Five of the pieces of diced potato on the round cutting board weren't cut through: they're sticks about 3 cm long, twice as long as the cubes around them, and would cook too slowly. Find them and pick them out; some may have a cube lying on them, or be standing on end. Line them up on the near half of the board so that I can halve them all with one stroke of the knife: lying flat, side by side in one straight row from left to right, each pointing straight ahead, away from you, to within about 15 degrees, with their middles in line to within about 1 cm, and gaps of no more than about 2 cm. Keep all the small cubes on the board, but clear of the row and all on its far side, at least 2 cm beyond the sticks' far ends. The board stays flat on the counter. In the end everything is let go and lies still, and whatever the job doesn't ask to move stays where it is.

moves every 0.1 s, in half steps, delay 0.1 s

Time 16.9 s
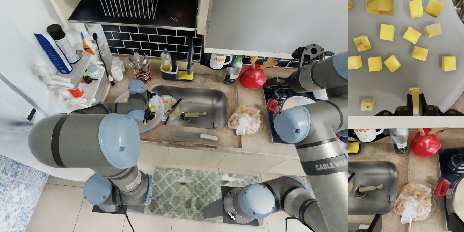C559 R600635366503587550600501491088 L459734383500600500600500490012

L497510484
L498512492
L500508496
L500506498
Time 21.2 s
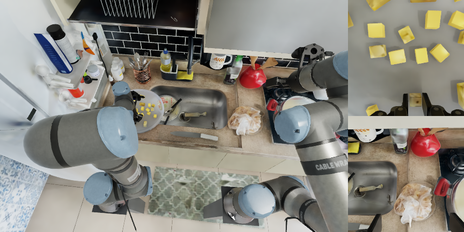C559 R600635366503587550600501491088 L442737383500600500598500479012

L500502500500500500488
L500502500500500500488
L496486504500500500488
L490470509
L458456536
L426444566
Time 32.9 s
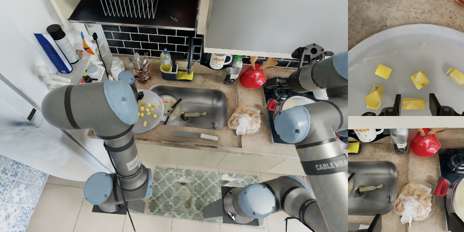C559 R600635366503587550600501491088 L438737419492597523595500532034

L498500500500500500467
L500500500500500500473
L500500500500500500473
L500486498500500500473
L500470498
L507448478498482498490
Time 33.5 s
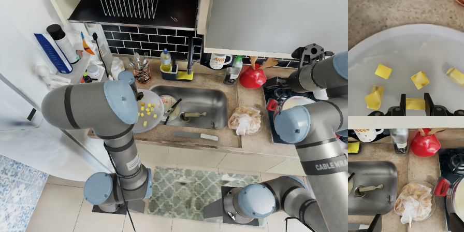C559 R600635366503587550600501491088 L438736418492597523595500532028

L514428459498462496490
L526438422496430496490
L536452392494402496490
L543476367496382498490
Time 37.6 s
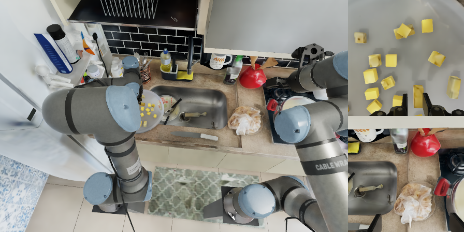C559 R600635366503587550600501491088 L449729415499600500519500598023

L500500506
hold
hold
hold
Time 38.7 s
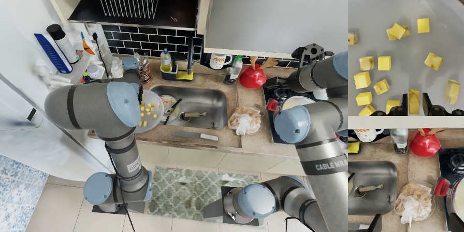C559 R600635366503587550600501491088 L449734416500600500519500598023

L500526498
L500518498
L500510498500500500477
L500504498500500500477
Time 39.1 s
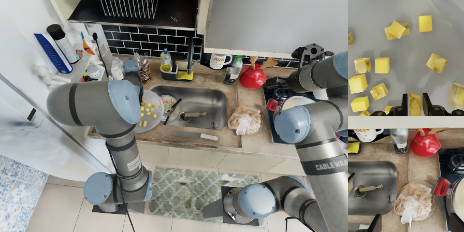C559 R600635366503587550600501491088 L449737416500600500519500598023

L500500498500500500477
hold
L500500498500500500485
L500500498500500500488
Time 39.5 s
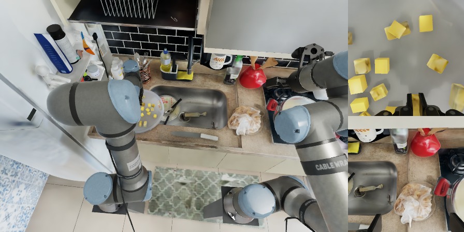C559 R600635366503587550600501491088 L449737416500600500519500598012

L500500498500500500488
L500484500500500500488
L500470500
L500454492500510500490
L499444488500520500490
L496454464500552500490
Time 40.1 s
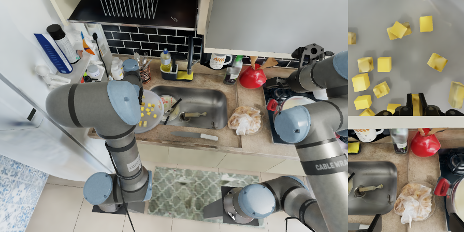C559 R600635366503587550600501491088 L449734415500600500521500598012

L493466442500582500490
L489480418500610500490
L488490402500630500490
L486494393500642500490
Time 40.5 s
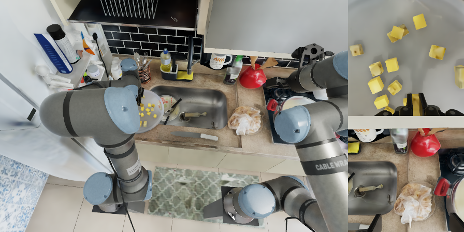C559 R600635366503587550600501491088 L448730408500600499553500585012

L486498389502650500490
L486514387502652500490
L486528387502652500490
L489538404500628500490
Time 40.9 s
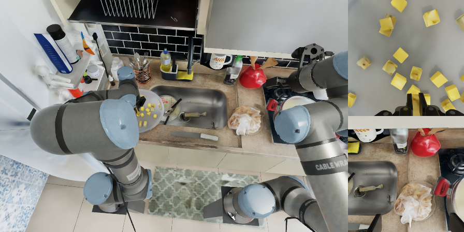C559 R600635366503587550600501491088 L446730395500600500593500537012

L489542420500606500490
L493536448500572500490
L494530468500544500490
L497518484500524500490
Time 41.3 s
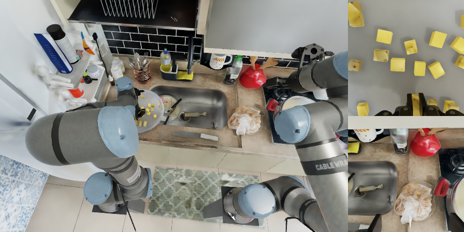C559 R600635366503587550600501491088 L445735386500600500600500497012

L498512492500512500490
L500506496
hold
hold
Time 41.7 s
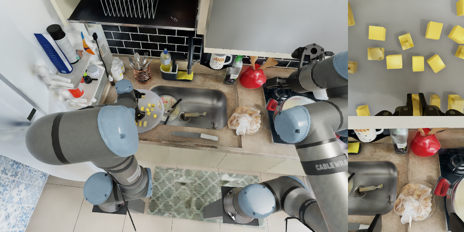C559 R600635366503587550600501491088 L445736385500600500600500492012

hold
hold
L500502500500500500514
L500502500500500500508
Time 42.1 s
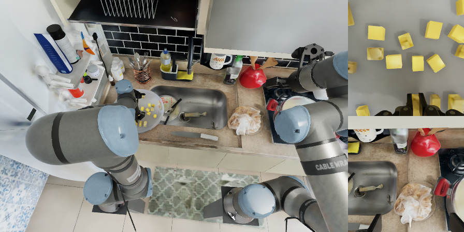C559 R600635366503587550600501491088 L445736385500600499600500492012

L500500500500500500508
L500498500500500500508
L500484500500500500507
L500470500
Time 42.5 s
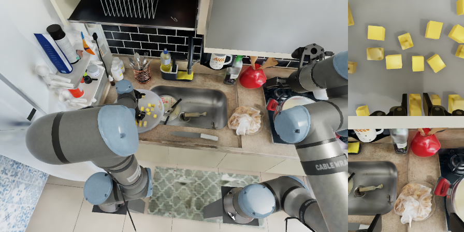C559 R600635366503587550600501491088 L445737385500600499600500492020

L488454499500496500500
L476444497502492500500
L431454488502480500507
L393468480502468500507
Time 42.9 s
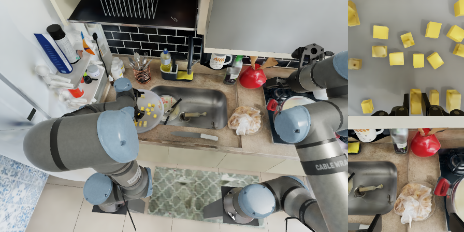C559 R600635366503587550600501491088 L443732384500600499600500494020

L385484478500466500507
L388496476500466500507
L421500482500476500500
L449500487500484500500
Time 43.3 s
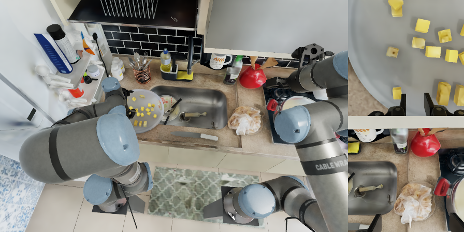C559 R600635366503587550600501491088 L430730382500600500600500507027

L471500492500492500500
L486500497
L492500498
hold
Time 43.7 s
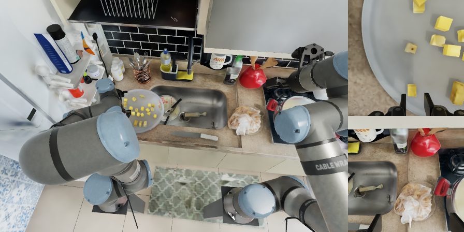C559 R600635366503587550600501491088 L427730381500600500599500511027

hold
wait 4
L502514500
L502528500
L502538500
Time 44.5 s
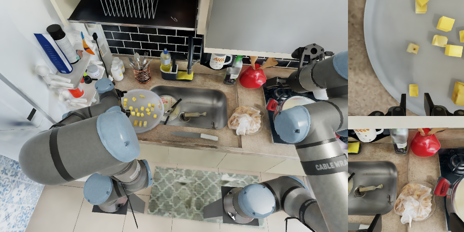C559 R600635366503587550600501491088 L426730381500600500599500511027

L502546500
L502542500
L502536500
L502526498
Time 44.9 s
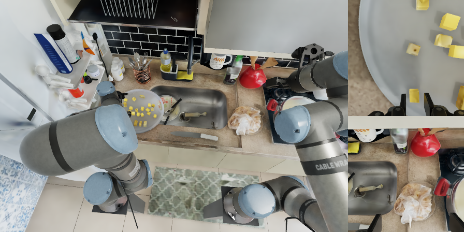C559 R600635366503587550600501491088 L426735381500600500599500511027

L500516498
L500510498500500500473
L500504500500500500473
L500502500500500500473
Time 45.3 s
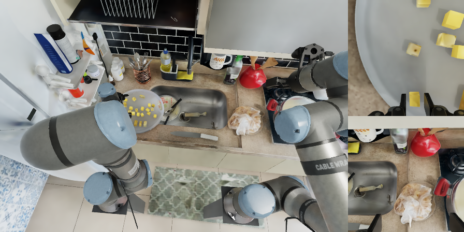C559 R600635366503587550600501491088 L426737381500600500599500511027

hold
L500500500500500500481
L500500500500500500491
L500500500500500500491
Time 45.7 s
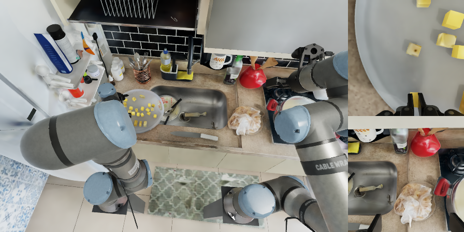C559 R600635366503587550600501491088 L426737381500600500599500511010

L504486506500500502491
L507470510
L527456545504500506491
L544444576508500508491
L566454612508500508491
L582466638508500506491
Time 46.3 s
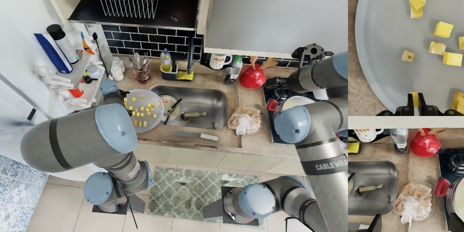C559 R600635366503587550600501491088 L429732387498600502599502511010

L593480651502500502491
L597490659498500496491
L586510637494500494491
L573528614492500492491
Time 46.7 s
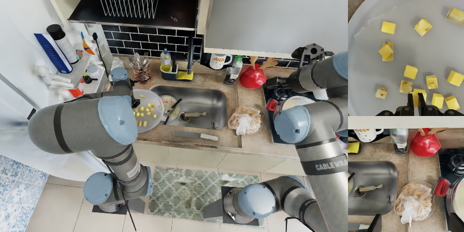C559 R600635366503587550600501491088 L440730405498600503599502511010

L550538577494500494491
L533544546
L519538525
L511530513
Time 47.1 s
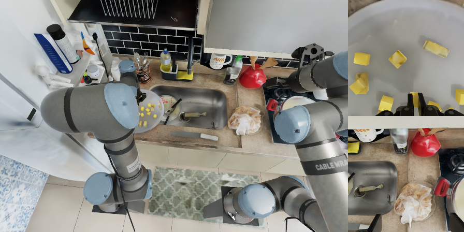C559 R600635366503587550600501491088 L446735413500600500599500511010

L506518508
L502510504
L502504504
hold
